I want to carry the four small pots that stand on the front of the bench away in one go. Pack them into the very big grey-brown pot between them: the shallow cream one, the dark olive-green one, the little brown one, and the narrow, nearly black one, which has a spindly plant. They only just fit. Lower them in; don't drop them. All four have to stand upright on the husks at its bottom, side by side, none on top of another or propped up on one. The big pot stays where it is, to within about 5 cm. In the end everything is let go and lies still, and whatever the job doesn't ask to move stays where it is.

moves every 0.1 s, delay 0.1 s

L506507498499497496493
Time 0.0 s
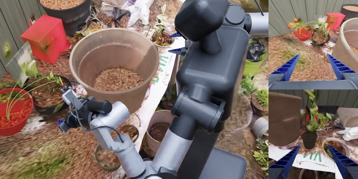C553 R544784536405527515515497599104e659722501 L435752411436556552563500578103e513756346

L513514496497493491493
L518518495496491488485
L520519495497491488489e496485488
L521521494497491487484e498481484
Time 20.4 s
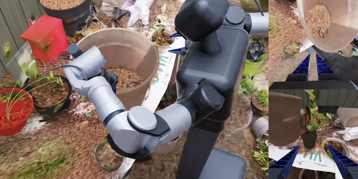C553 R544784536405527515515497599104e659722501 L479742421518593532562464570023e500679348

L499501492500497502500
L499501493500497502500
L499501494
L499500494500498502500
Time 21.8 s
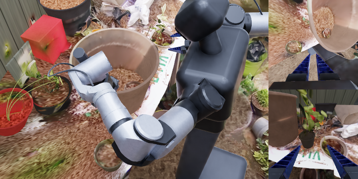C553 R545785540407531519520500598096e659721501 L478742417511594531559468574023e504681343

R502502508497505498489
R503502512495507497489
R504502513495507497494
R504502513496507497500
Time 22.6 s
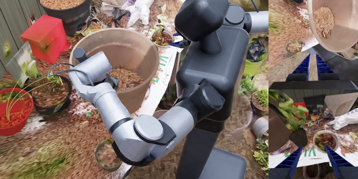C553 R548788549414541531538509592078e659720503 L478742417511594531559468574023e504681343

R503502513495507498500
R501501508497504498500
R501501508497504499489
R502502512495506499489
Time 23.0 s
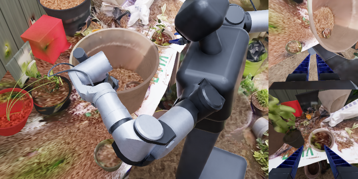C553 R549789553418545536546513588072e658719506 L478742417511594531559468574023e504681343

R503503514495507498493
R504503514495507498500
R502501509496505499500
R502501510496505498490
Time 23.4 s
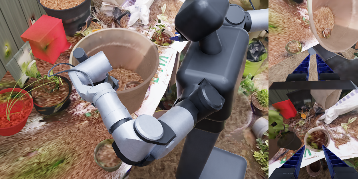C553 R551791558423550540554518582063e657719509 L478742417511594531559468574023e504681343

R503503512494507498490
R503502513494507498494
R503502512495506499500
R504502513494507498491
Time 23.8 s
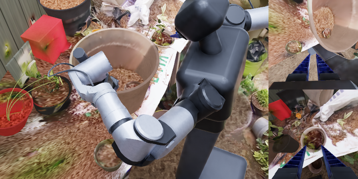C553 R552792563428556542562523575054e656717513 L478742417511594531559468574023e504681343

R506502514492510498491
R505501514493509498495
R505501514491511498492
R506500514488513498492
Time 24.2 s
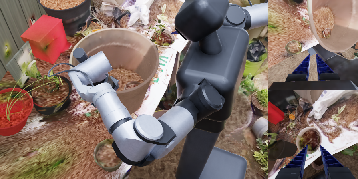C553 R555793568436563545573530562044e654715518 L478742417511594531559468574023e504681343

R503499509493507499500
R504498507494507498494
R507499506489512498495
R505495504487513498494
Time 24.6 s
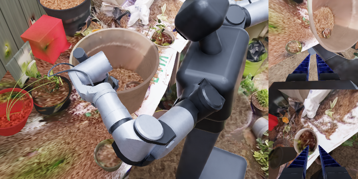C553 R556793571444571544581536546035e651711524 L478742417511594531559468574023e504681343

R506494502487513498500
R504491497487513499500
R504490494486513500500
R503489490486512501500
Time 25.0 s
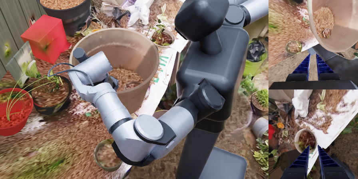C553 R558790570454580538589542520030e648705528 L478742417511594531559468574023e504681343

R504488489487512501500
R503491489487512502500
R501494489486512503500
R501498495492507502500
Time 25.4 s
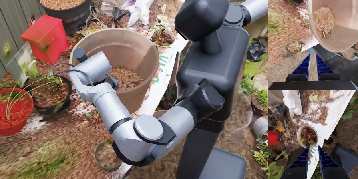C553 R559787565457586528589546495030e648702528 L478742417511594531559468574023e504681343

R499504501
R498508502499501501500
R497509501
R498509501499501500500
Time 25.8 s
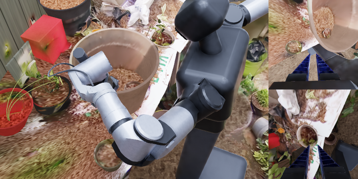C553 R559788564457587525588547489030e647702529 L478742417511594531559468574023e504681343

R497508501
R498507502
R498506501499501500500
R498506501
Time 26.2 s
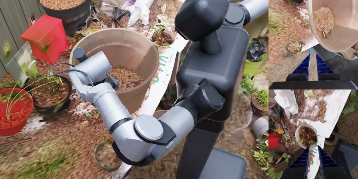C553 R558792565457587525588546488030e646702531 L478742417511594531559468574023e504681343

R498505501
R499505501
R498504501500501501500
R498504501
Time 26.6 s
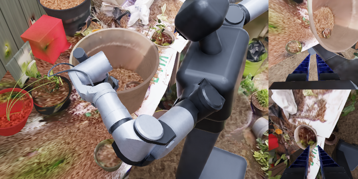C553 R557794565457587525588547487030e645703532 L478742417511594531559468574023e504681343

R499504501
R499504501499500500500
R498505501
R498505501
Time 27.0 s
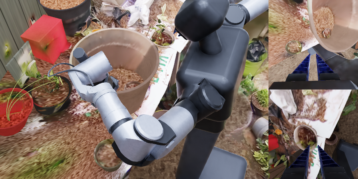C553 R557795565457587524587547486030e644704533 L478742417511594531559468574023e504681343

R498504501499501500500
R498504501
R499504501
R500502501
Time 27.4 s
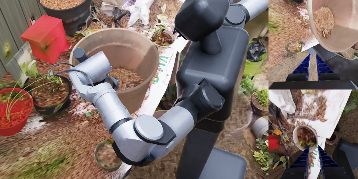C553 R556797565457587524587547485030e643704534 L478742417511594531559468574023e504681343

hold
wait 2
R501500500501500502500
R502500499502500503500
R505502496501500503500
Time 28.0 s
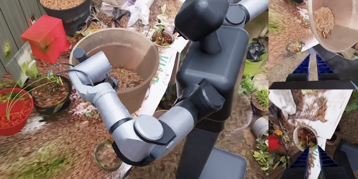C553 R556797566456586525586548485030e644705533 L478742417511594531559468574023e504681343

R504501495501500503500
R505501496501500502500
R504501496501500502500
R504501496502500503500
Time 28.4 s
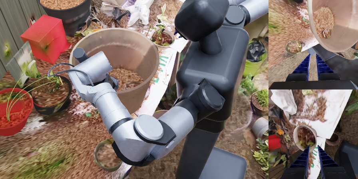C553 R558797565452584527584552486030e647706529 L478742417511594531559468574023e504681343

R504501496501500503500
R502503497
R499504499
R498504501
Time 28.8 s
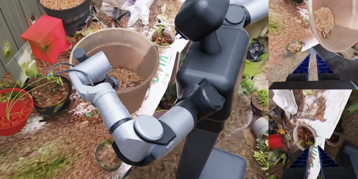C553 R559798564450582528583555487030e649707527 L478742417511594531559468574023e504681343

R498505501501500501500
R499505501
R499505500
R498504501
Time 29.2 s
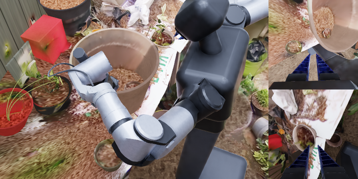C553 R558800564449581528582556487030e649709527 L478742417511594531559468574023e504681343

R498504501
R499504501
R499504501
R498505501500500501500
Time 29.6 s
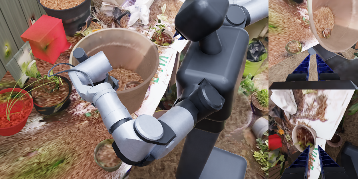C553 R557801564449581528582556487030e649711528 L478742417511594531559468574023e504681343

R499504501
R499503501
R498503502
R498504502
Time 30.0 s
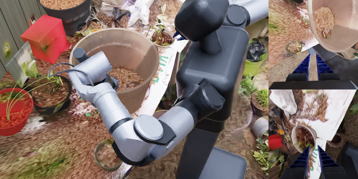C553 R556803565448581528581557487030e648712528 L478742417511594531559468574023e504681343

R498504501
R498504501
R499505501
R499505501
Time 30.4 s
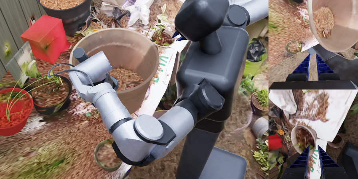C553 R555804565448581528581557487030e647714529 L478742417511594531559468574023e504681343

R498504501
R498504502
R498504502
R498504501
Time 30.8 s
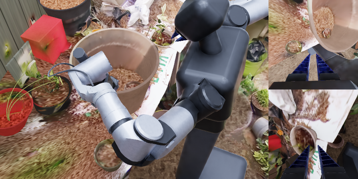C553 R554806566448581528581557487030e647715530 L478742417511594531559468574023e504681343

R499503501
R499504501
R498504501
R499503501
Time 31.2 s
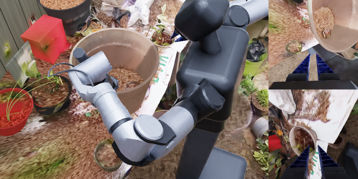C553 R554807566448581528581557487030e646717531 L478742417511594531559468574023e504681343

R499503501
R499504501
R499503501
R499503501
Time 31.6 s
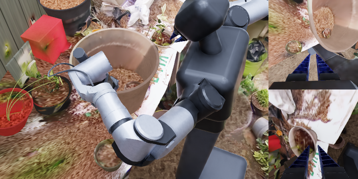C553 R553808567448581528581557487030e645718531 L478742417511594531559468574023e504681343

R498503501
R500503501
R500503501
R498504501
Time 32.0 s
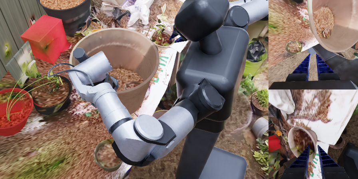C553 R552809567448581528581557487030e645719532 L478742417511594531559468574023e504681343

R498503501
hold
R500500500
hold
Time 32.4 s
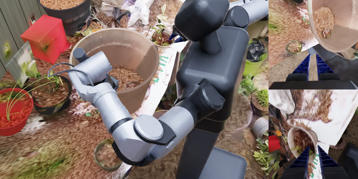C553 R552810567448581528581557487030e644719532 L478742417511594531559468574023e504681343

R501499500
R501499499
hold
R501499499500500500470
R501499499500500500470
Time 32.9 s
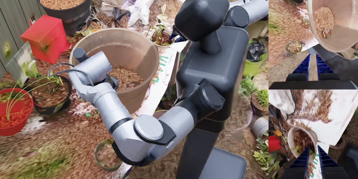C553 R552809567448581529581557488026e644719532 L478742417511594531559468574023e504681343

R502501499500500500480
R501500499500500500480
R502490498500500500480
R504479498
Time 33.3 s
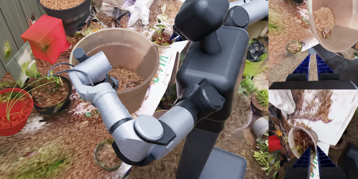C553 R552809567448581529581557487018e645718532 L478742417511594531559468574023e504681343

R501471499500500500487
R498467500501499500490
R488462500498498496490
R482460501495499490490
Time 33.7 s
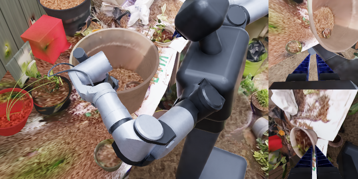C553 R555799566452584527583553485011e646710531 L478742417511594531559468574023e504681343

R482471503499499495490
R490487504
R498498501
R496497501
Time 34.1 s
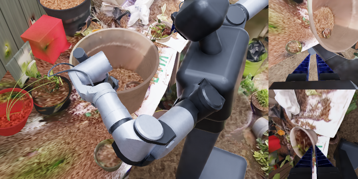C553 R551791566458588524587546484011e640703537 L478742417511594531559468574023e504681343

R496497501
R496497501
R497497501
R498498501
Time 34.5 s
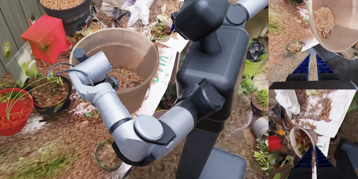C553 R551791566458587524587547484011e640703537 L478742417511594531559468574023e504681343

hold
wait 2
R494483501499499501490
R488467502
R484453507
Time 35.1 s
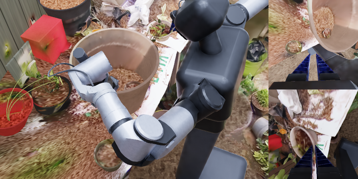C553 R549786566457587522587547484011e640703537 L478742417511594531559468574023e504681343

R482448507501500501490
R479444507501500503490
R480444506
R479445503501498502490
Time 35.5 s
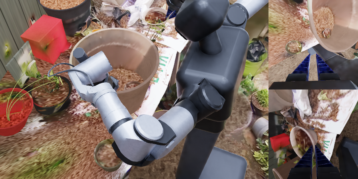C553 R541765567455587522586549484011e637700540 L478742417511594531559468574023e504681343

R476445499501496502490
R474448491500494502490
R472451485500492502490
R470458476500488502490
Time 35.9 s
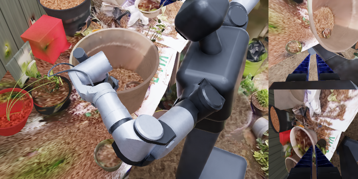C553 R532744564452586519586550490011e629696545 L478742417511594531559468574023e504681343

R469464469500486502490
R479479476500490501490
R488490487500494500490
R493496490500496500490
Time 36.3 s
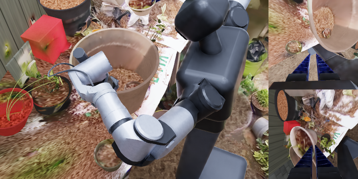C553 R521732554448585511585552505011e620691548 L478742417511594531559468574023e504681343

R492495489500496500490
R492495488500496500490
R492494488500495500490
R492495489500495501490
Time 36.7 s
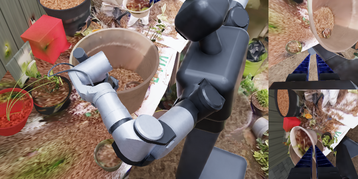C553 R518731549448585507585552510011e616689549 L478742417511594531559468574023e504681343

R492495490499496501490
R492496489499496500490
R492497488500495500490
R492498488500495500490
